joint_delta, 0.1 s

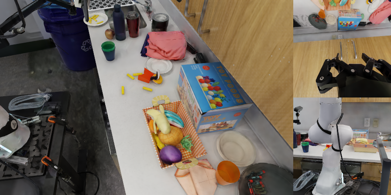R joints 25 -16 -29 -105 10 139 -19, 645 -61 632, 76 18 -62, -16 98 7, 89. Camera 539 -469 800, 8 62 -78, 99 -12 0

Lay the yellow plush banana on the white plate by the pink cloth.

R457478549421444539624500
